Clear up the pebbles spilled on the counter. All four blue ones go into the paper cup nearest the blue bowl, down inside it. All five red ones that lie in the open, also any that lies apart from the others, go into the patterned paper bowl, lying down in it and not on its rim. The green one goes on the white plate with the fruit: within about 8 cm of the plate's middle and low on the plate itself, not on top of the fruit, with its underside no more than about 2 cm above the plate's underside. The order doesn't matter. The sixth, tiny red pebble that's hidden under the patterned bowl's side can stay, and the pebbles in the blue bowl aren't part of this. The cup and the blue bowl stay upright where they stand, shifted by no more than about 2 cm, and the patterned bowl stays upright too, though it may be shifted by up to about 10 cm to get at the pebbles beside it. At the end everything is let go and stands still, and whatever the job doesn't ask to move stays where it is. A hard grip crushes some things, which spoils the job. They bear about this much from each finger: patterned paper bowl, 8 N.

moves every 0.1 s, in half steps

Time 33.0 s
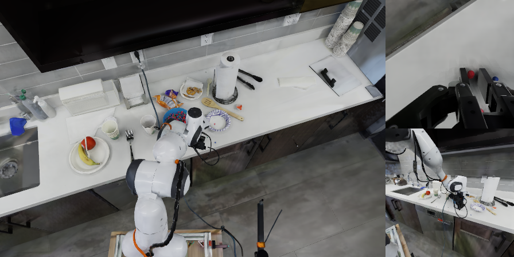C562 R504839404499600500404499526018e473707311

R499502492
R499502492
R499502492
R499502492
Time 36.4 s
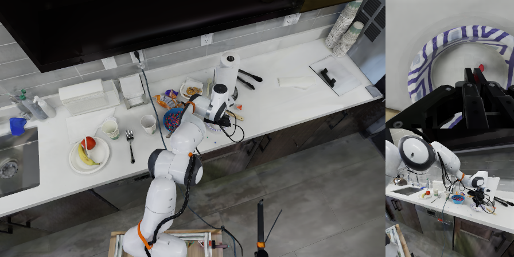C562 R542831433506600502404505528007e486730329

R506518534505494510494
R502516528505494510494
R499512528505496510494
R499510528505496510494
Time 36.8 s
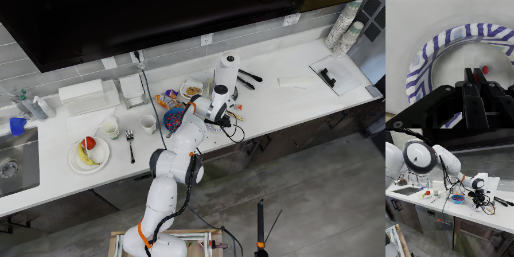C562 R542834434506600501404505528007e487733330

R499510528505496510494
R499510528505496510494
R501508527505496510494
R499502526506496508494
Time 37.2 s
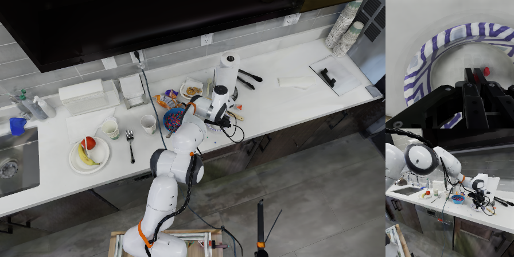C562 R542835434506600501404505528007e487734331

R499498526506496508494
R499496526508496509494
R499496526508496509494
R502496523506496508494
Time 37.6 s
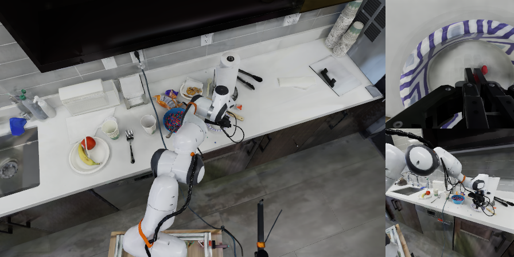C562 R542836436503600502404502527007e488735331

R504494520503496505494
R502494513
R498496506
R496498502
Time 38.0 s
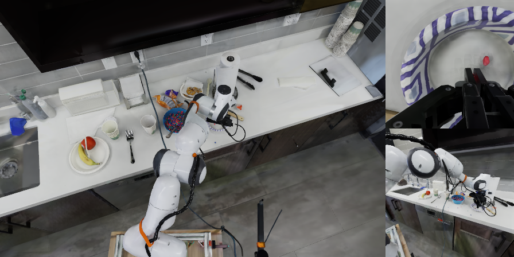C562 R543835438501600504403500526007e490737332

R494500498
R497500497
R498500496
R500498497
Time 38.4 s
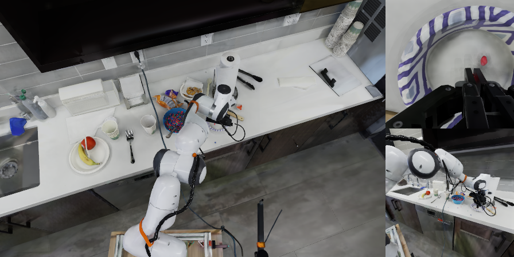C562 R542835438501600504403500526007e490737332

R500498497
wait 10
R500498497500502497514
R500498497501502498510
R498480496500494500509
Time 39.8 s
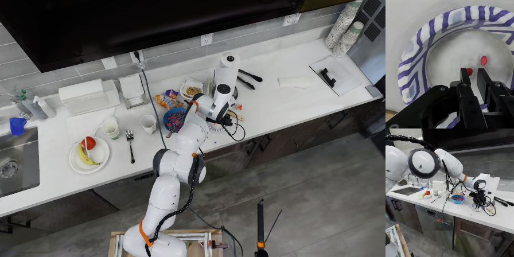C562 R542835438501600503403500526016e490737332

R495462493500488500500
R482444484498472499500
R467432474497460500500
R447438460497450500500
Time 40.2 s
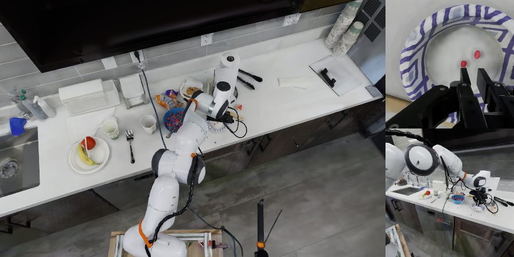C562 R541828438501600504401501514016e488733330

R431450449496446499500
R419468441496442499500
R413482436496442499500
R411494438498442499500
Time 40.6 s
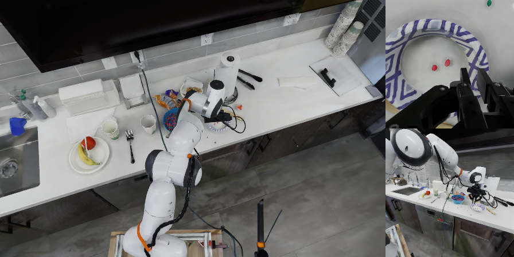C562 R530823432500600501401500488016e484723325

R414500440501442498500
R417508443501440498500
R419512444503440497500
R422518447503442497500
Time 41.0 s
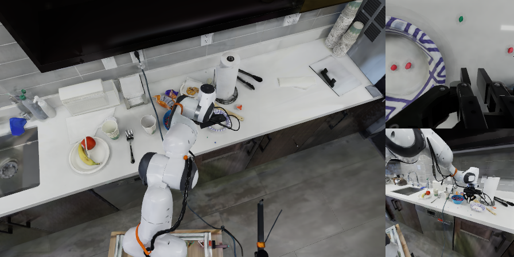C562 R519824426499600499406499465016e481717320

R427522451503444497500
R446516462504458498500
R458518469505462497500
R468516476505466497500
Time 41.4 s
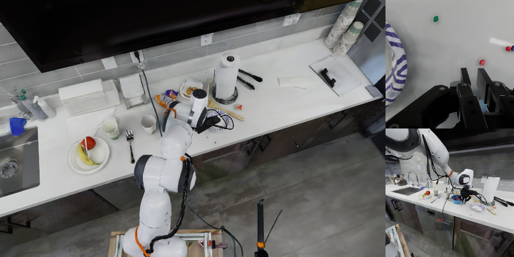C562 R509828419498600498417497444016e478712317

R471518478505468497500
R479512487505476497500
R484512491505478497500
R488510495507480495500
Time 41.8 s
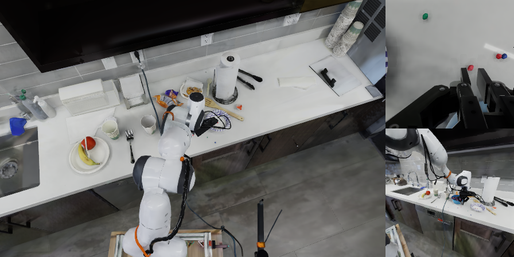C562 R506831417498600497423497436016e478711316

R490512497507480495500
R491512498505482497500
R492508501505484497500
R495508503505486497500
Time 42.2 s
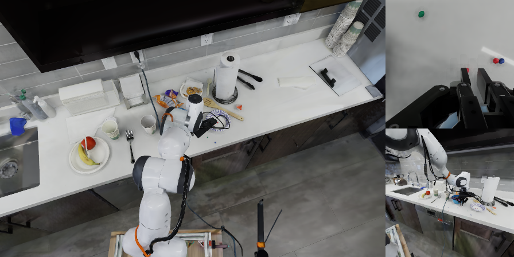C562 R504833416499600497427497432016e478711316

R498512506507486498500
R498512506507488498500
R499510507507490498500
R501506508507492498500
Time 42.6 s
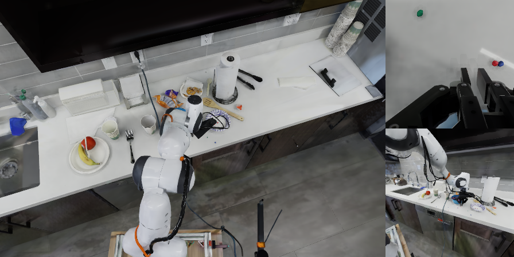C562 R504834415499600497429497430016e478711316

R499504510507494498500
R501502511507494498500
R501502508505494497500
R503502503
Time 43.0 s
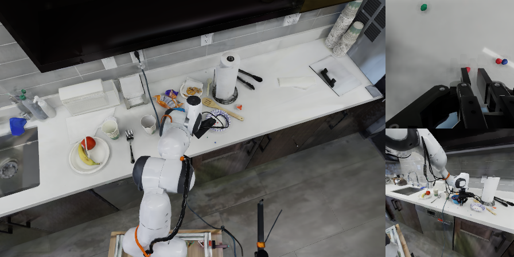C562 R504834416500600499430499428016e478711316

hold
hold
hold
hold
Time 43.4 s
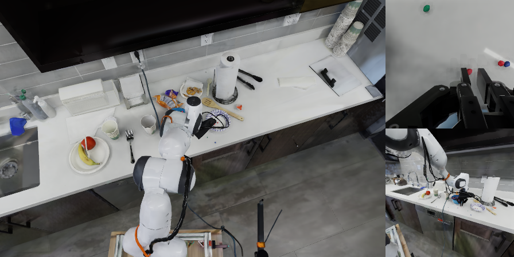C562 R504835416500600500431500428016e478711316

R498496499
R497496500
hold
hold
hold
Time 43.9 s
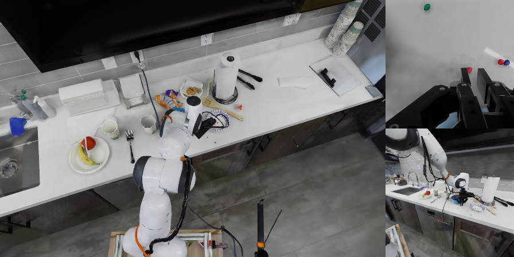C562 R504834417500600500431500427016e478711315

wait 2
R501506498
R500512500
R500512500
R502516501
R502520504
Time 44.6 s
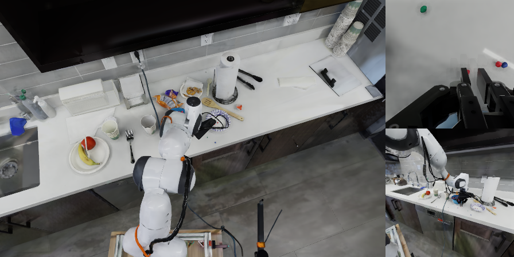C562 R504835416500600500431500427016e478711315

R502522507
R503524508
R502524510
R504524511
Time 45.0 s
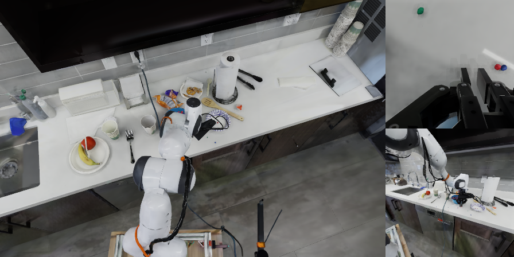C562 R504836415500600499431500427016e478711315

R504520511
R502518513
R504516514
R504516514
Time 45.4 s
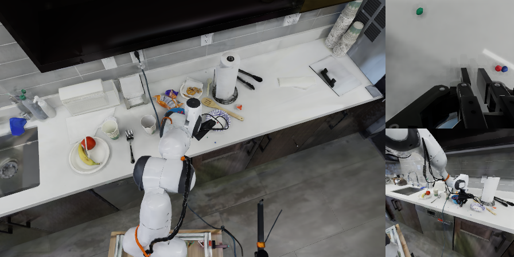C562 R504837415500600499431500427016e478711316

R504514514
R504514511
R504510511
R502504510
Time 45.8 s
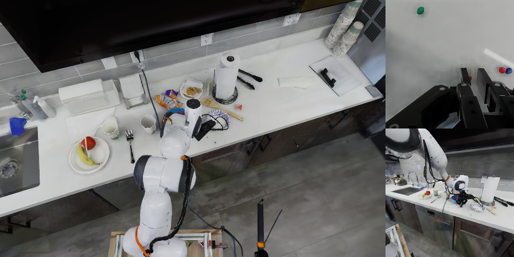C562 R504839415500600500431500427016e478712317

R502500510
R502500507
hold
hold
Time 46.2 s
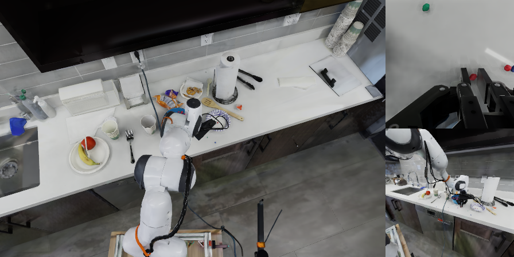C562 R504839417500600501431501427016e479713317

hold
R498500496
R498500496
R498500496499502502484
R500500494499502502484
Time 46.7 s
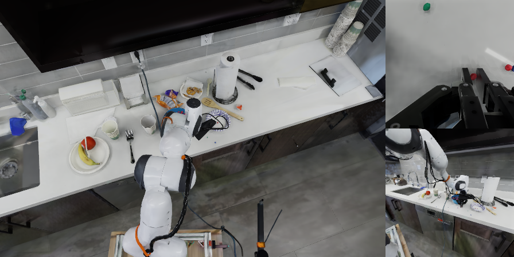C562 R504839417500600501431501427013e479713317

R500500494499502502487
R500500494499502502493
R500500494499502502493
R500500494499502502493
R500500494
R500500494
R500500494
R500500494
R503480497
